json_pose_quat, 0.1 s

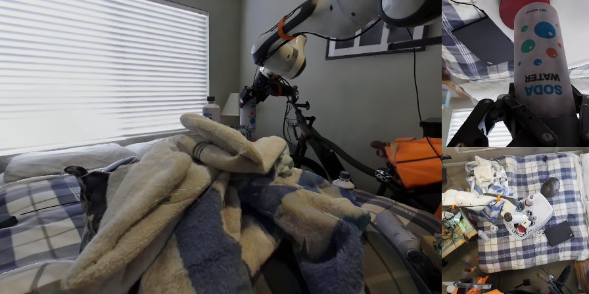R 656 -588 405, 57 -33 -75, 56 83 6, 66. Camera 439 432 479, 30 -92 -24, -95 -31 1
{"arm": {"position": [0.656, -0.588, 0.405], "rotation": [0.345, 0.283, 0.892, -0.077], "gripper": 0.066}}

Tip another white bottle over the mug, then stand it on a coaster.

{"arm": {"position": [0.653, -0.597, 0.378], "rotation": [0.342, 0.254, 0.899, -0.104], "gripper": 0.025}}
